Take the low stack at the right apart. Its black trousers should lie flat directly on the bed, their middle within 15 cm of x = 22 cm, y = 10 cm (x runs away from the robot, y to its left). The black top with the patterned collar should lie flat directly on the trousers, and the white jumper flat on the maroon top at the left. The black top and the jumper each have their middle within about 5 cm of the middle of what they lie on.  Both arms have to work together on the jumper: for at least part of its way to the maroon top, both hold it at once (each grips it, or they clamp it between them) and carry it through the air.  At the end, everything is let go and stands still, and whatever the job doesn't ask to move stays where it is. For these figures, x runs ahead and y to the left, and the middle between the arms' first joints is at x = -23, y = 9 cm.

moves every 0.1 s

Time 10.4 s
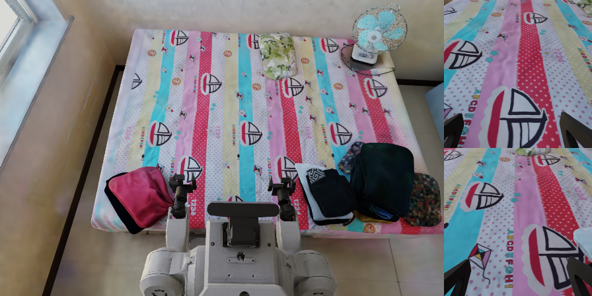C564 R579809359503536593600498498089e571798200 L453806362501535594600497500089e457798202

R500499500499498500500 L508500499500505500500
R500500500497496500500 L514497500500511500500
R503498499495492500493 L526497498499520501500
R504496500497494500493 L521496499500516501500
R506494501496493499500 L525495499500519502500
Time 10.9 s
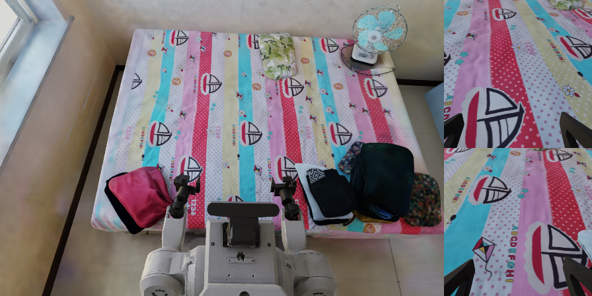C564 R580809358494541591600498508082e579798201 L463807360523537590597497476089e445798203

R502498501496495500500 L521495499500515501500
R509494501495491499493 L535495497499522502491
R517491499493487498493 L549493497499528502491
R529487498492484496489 L560489497499531502491
R537485499492484495493 L558488498500528503500
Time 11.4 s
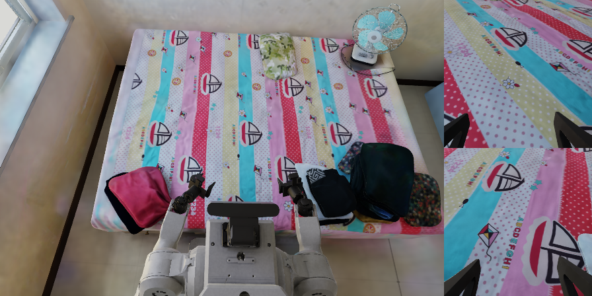C564 R586805357477551583596499528070e597795205 L489805354560541569577496436077e428798213

R543485496491482496489e583471516 L558486499501525504492
R552484494490481495492e592460517 L561485499500523503494
R561483493488479494488e599447519 L561483500501522503492
R568480492487476492493e605435522 L563482501501522503495
R575479489486473491489e607422524 L567482500501523504493e503507570
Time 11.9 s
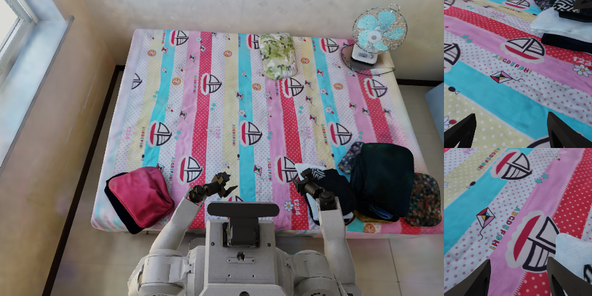C564 R600800356462560571588498548050e624784210 L520801349580544540546496411064e423801236

R582475489485471490492e607411528 L571482499501525504495e509505577
R588471489485469489488e605403532 L578481498502526504492e518504583
R594467489484466487493e600397536 L586479497502527505494e529502589
R598464488484464486489e592395540 L595478496502527505492e541500590
R602461488484463484493e584397544 L603475494502526505495e553498591
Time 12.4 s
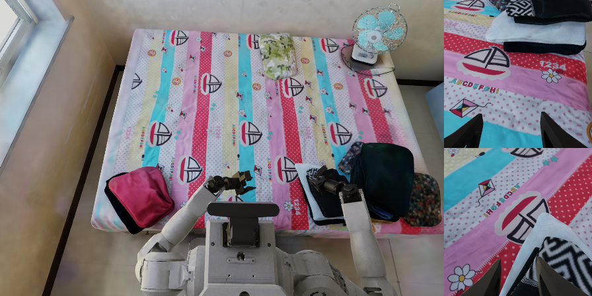C564 R618796352453570554574498567031e646766215 L546798345586549515519497402052e430803260

R605459488484462483489e574401547 L608474493502523505493e564495587
R608458488485461481492e564407549 L612473492503521505495e573492582
R609457488486461480488e554415550 L615472491503519505492e580488576
R608458488487462480493e546422549 L614471491503517505494e585484569
R604460489488464480492e537431547 L609471491503515504493e585479561
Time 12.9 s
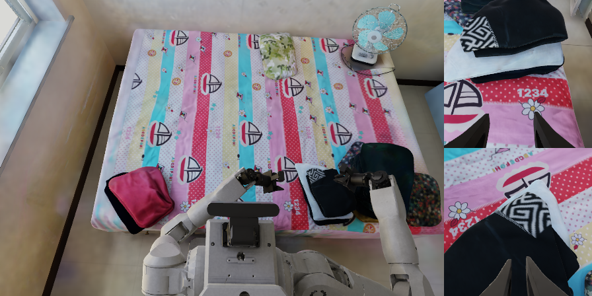C564 R645788348450582528545497589012e662744225 L581793341584554496496497400040e453801282

R598463489490466480495e529439543 L604472492503514504495e584475555
R584468491492472482495e521452535 L591476493503512503494e574474546
R567475494495479486500e514464526 L579478494503510503500e565473538
R538486499498489492496 L557481496502507502500e546478528
R515497498499495497500 L535484500502504500500e528484519
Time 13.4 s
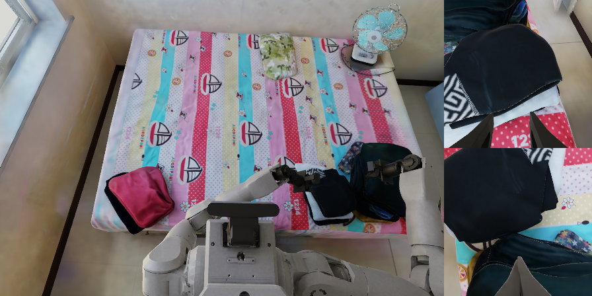C564 R673775345463593506512498599000e670728237 L614787335580558484481499402033e478793297

R505505495 L513490503
R502504497 L500497506
R501501499 L498501506
L499499505
R501501499 L499498505
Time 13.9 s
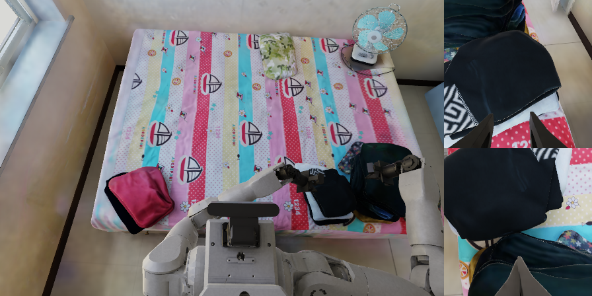C564 R673776344463593504510499599000e670727237 L616786335580558484480500402033e480791299

R502502499 L499498504
L499498503
L500499502
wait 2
Le492494512
Le485489523
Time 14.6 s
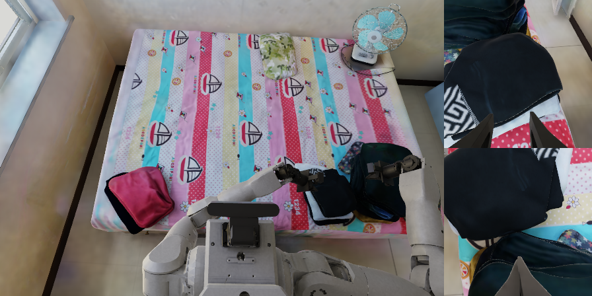C564 R674777344463593504511499599000e670727237 L616785335580557484481499402033e479790301

L497500503e480484530
L498499505e481481531
Le481479532
L499502500e480475534
L498502501e480473535
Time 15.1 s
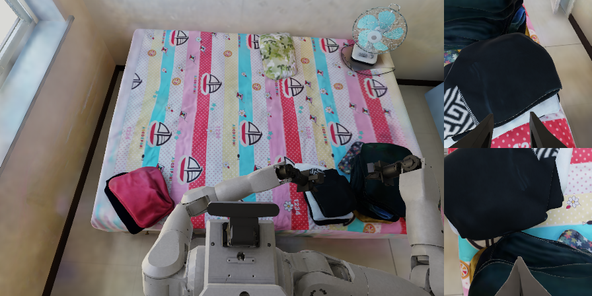C564 R674777344463593504511499599000e670727237 L616785336580557484480500402033e472783313

L497501504e480470536
L497501504e482468535
L498501502
L498502501
L500504498
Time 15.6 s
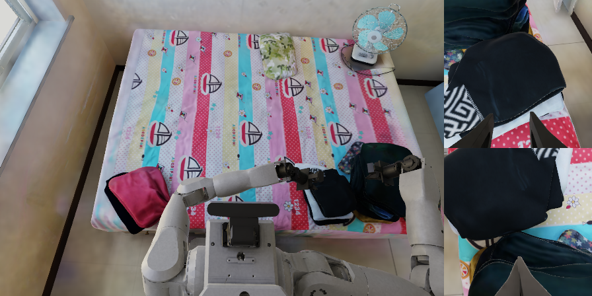C564 R674777344463593504511499599000e670727237 L615784337580558485481501402033e468775322

L500503498
L500502499
L500499501
hold
hold
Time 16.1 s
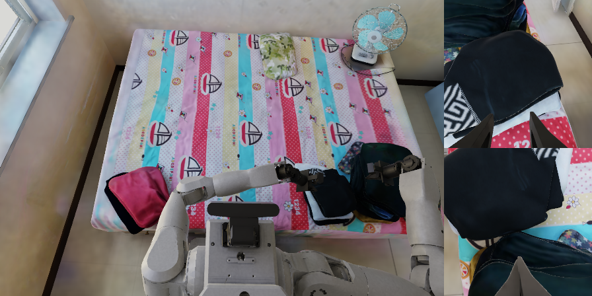C564 R674777344463593504511499599000e670728237 L615785336580558484481500402033e467774324

hold
hold
Re498508500
Re495517501
R499497502e493524502
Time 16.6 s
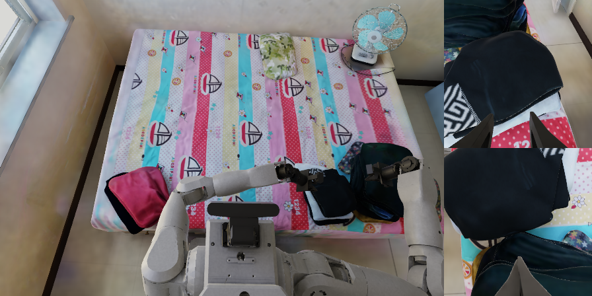C564 R674778343463593503510501599000e669731237 L615785336580558484481500402033e467774324

R500495504e492527504
R499496503e490530506
R498501501e490529506
R498502501
R498501501
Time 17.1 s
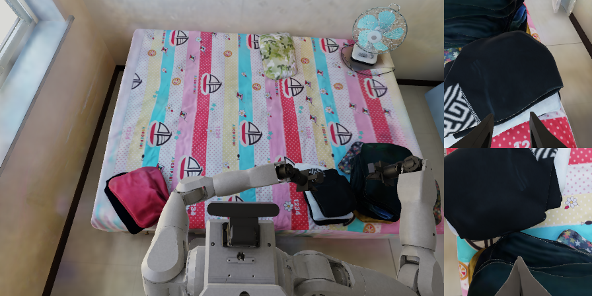C564 R674777344463593505511499599000e666739238 L615785336580558484481500402033e467774324

hold
hold
hold
R499502499
hold
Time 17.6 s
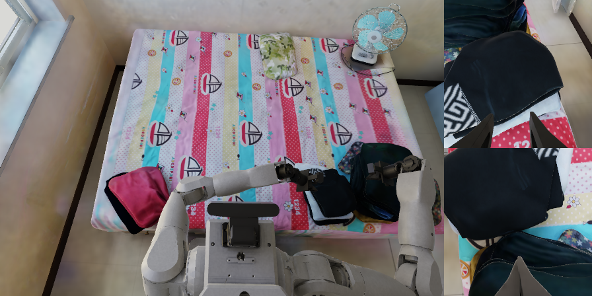C564 R674777344463593504511500599000e666741238 L615785336580558484481500402033e467774323

hold
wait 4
R499505500500501497500 L499506500500497500500
R498511500499500494500 L499513500500494500500
R495523500499500488500e507479492 L497528499499489501500
R494533499498500483500e510472491 L495542496498485501500e494528470
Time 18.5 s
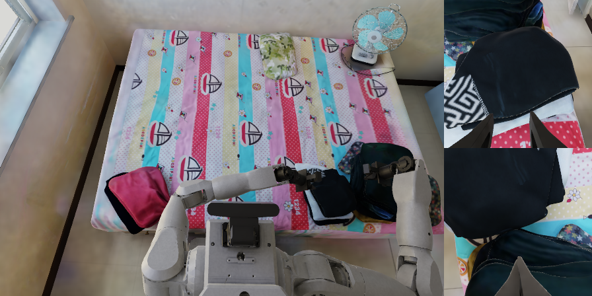C564 R674782345472596505512499599000e666740237 L615791340582558497494502400033e466779319

R493543498496499477500e510469494 L495550493498483500500e494532464
R491548498495499474500e510471500 L495550493498482500500
R490543496496498480500 L497542494498486500500
R492533496497498488500 L500536492498491500500
R498523500499500494500 L502527496499495500500e502507490
